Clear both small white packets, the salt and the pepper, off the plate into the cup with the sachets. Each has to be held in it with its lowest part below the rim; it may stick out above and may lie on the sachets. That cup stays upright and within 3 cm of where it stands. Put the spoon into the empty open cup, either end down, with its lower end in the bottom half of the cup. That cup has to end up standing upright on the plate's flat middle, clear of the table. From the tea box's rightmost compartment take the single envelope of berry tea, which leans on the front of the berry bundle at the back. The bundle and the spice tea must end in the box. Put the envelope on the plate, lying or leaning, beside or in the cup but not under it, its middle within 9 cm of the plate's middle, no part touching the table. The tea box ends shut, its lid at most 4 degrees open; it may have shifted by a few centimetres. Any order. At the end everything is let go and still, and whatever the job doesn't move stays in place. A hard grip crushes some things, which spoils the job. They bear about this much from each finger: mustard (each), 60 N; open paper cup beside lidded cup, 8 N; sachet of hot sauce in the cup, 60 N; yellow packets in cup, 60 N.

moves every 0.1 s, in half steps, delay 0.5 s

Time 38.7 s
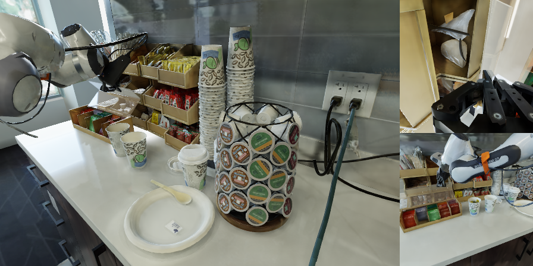C525 R403564516513572568455566440004e395514355

R479486455510500494496
R477482458
R473474462
R469470465
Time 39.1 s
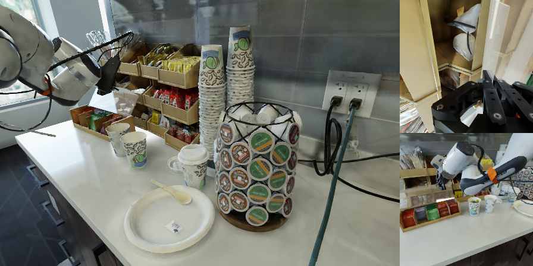C525 R400563514523555580465582454004e390506353

R467470468502494501496
R469476477502494501496
R474482481502494501496
R475486487502494501496
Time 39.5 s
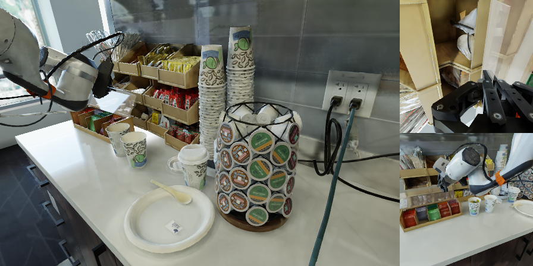C525 R399561509527551582467585458004e383500350

R476488489502494501496
R475488491502494501496
R474486493502492501496
R476488494502494501496
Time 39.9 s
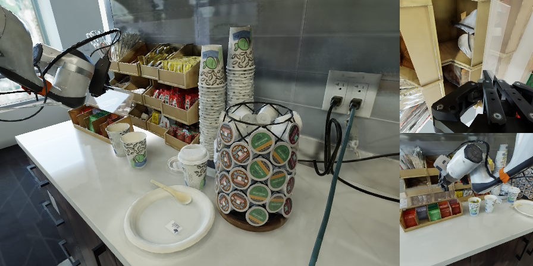C525 R398560506527551582467585458004e382497349

R481490494
R488496498
R492500498
R497502501
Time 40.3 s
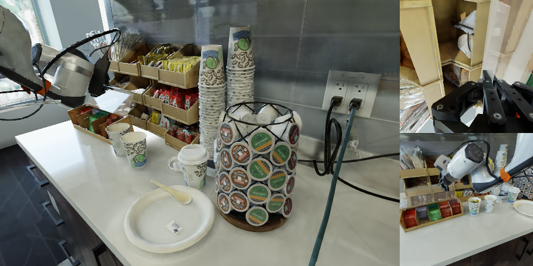C525 R398559506526551582467585458004e382496348

hold
hold
hold
hold
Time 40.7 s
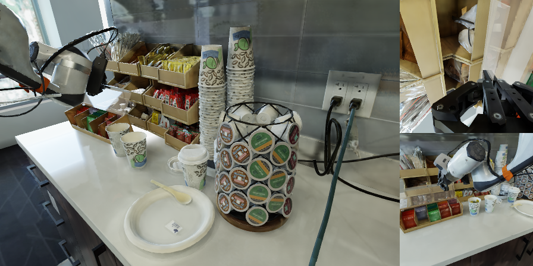C525 R395558505524550583468585458004e382495347

hold
hold
hold
hold
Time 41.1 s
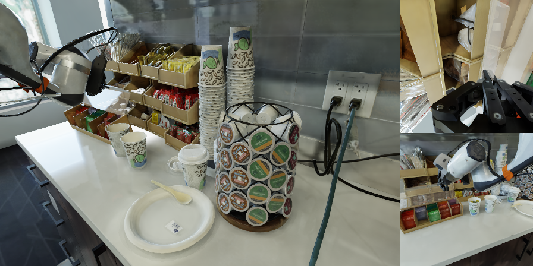C525 R395558505524550583468585458004e382495347

hold
R503504506
R506506510
R509510512
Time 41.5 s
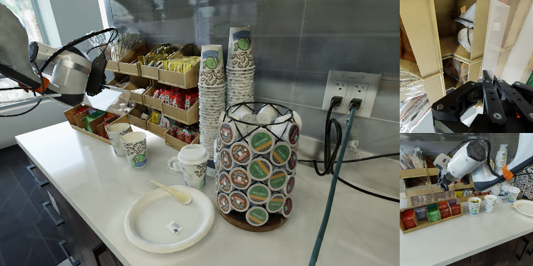C525 R395558505524551583467585458004e382495347

R510512515
R510512519
R508512523
R509514525
R510516528
R508514527
R507514529
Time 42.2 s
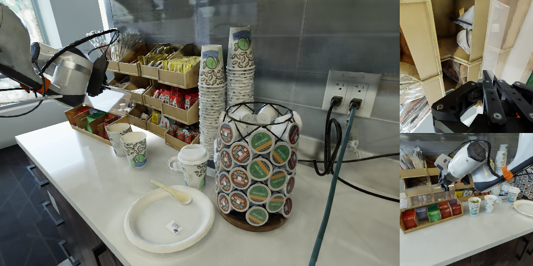C525 R397559505524551582466584458004e383495348

R507514529
R507516529
R506514526
R503510524
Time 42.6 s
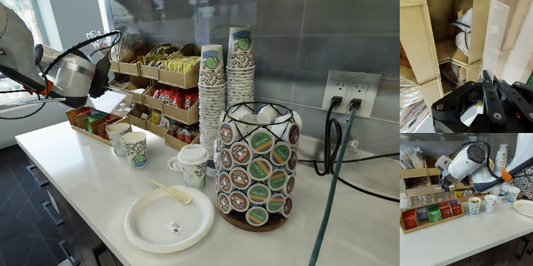C525 R398561506524551582466584458004e384497348

R502510522
R501510519
R502510517
R500510516
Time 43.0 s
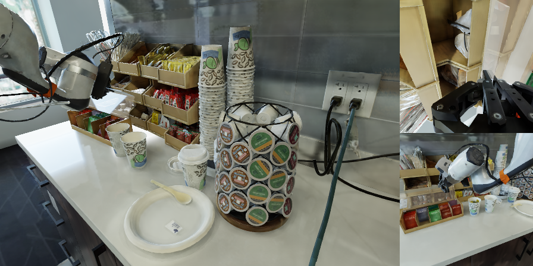C525 R399562507524551583467584458004e384499349

R501510514
R501510510
R502510505
R502510501
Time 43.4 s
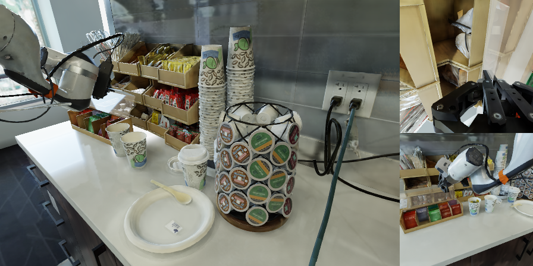C525 R399562508524551583467584458004e385500350

R501510498
R500510496
R500510496
R497508489498500499527
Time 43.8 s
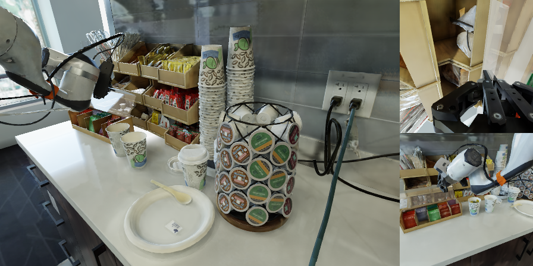C525 R399562510524550583468585458004e385502351

R492506485498500499528
R495502484496500500526
R498494483494500503516
R501482469491504504507
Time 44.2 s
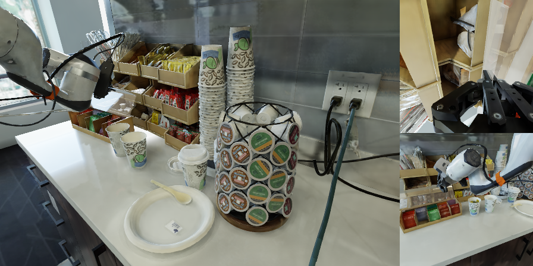C525 R399562510524550583468585458004e385502351

R503470454486508504500
R499454431480514503500
R492444409474518502500
R483458393464514508500
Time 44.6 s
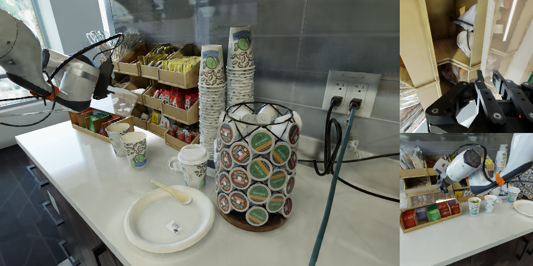C525 R398563510524550583469585458031e385502351

R477476383457510513500
R478502381452508517500
R482520383451506519500
R486536397451504519500
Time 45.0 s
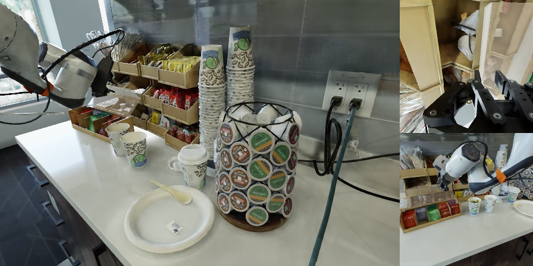C525 R400557507530556577464582455031e386496347

R489548407452504517500
R495560425454504518500
R499568438455504516500
R503574456457504516500
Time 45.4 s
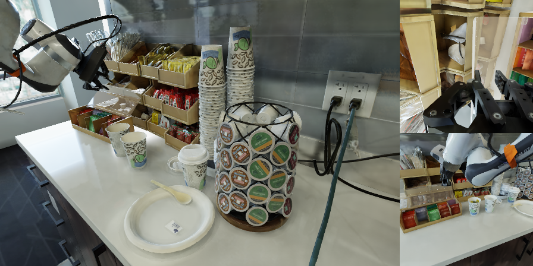C525 R398557495528574561454566441031e388488342

R507576474462504516500
R506568489470504513500
R506558501478504511500
R505546507485502508500
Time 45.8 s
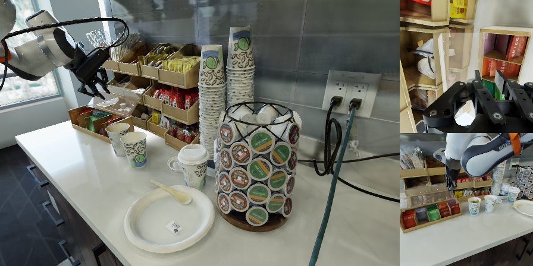C525 R398566485523587543448548430031e390487341

R503536511490502506500
R501526510493502505500
R501518507494502503500
R500512504495502502500
